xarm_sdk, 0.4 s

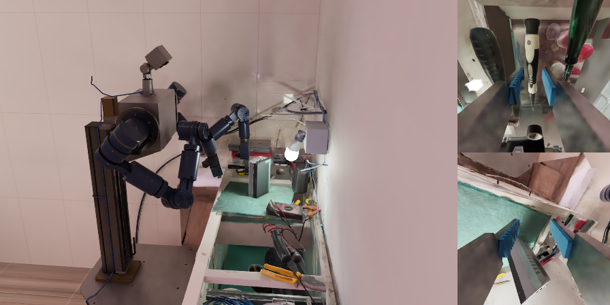R 303 -26 132, 10 58 -81, -32 79 53, 41. L 413 290 20, 8 0 -100, -1 100 0, 26. Camera 526 -1714 845, -10 93 -34, 99 10 0
right.set_servo_cartesian([303.0, -25.8, 132.2, 146.8, 15.4, -167.9])
right.set_gripper_position(382)
left.set_servo_cartesian([413.4, 290.1, 20.1, 179.9, 4.3, -179.6])
left.set_gripper_position(237)

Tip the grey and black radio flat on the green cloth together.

right.set_servo_cartesian([303.9, -27.0, 130.6, 147.0, 15.6, -167.9])
right.set_gripper_position(383)
left.set_servo_cartesian([413.4, 289.4, 36.3, 179.9, 4.3, -179.6])
left.set_gripper_position(234)
